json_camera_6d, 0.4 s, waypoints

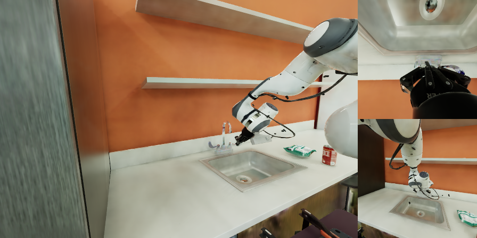R 395 167 968, -22 67 71, -92 9 -37, 0. Camera 513, -4 -99 -13
{"arm": {"position": [0.395, 0.167, 0.968], "rotation": [0.315, 0.736, -0.600, -0.924, 0.092, -0.371], "gripper": 0.000}}

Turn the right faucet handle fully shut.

{"arm": {"position": [0.435, 0.160, 0.994], "rotation": [0.309, 0.738, -0.600, -0.924, 0.083, -0.374], "gripper": 0.000}}
